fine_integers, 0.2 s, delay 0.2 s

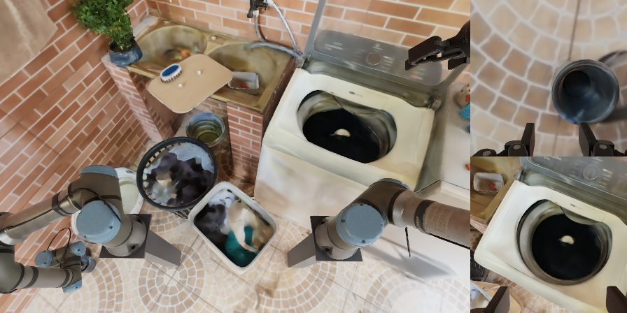R 260 -447 1323, 47 0 -88, 1 -100 0, 88. L -49 886 171, 2 2 -100, 35 94 2, 46. Camera -181 -37 1699, 49 2 -87, 2 -100 -2
26033,-44660,132278,30459,156,7591,8756,-4861,88602,17087,5593,30769,347,4567

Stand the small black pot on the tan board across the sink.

26033,-44660,132278,30460,156,7591,8760,-5176,88531,15725,5054,30892,615,4571
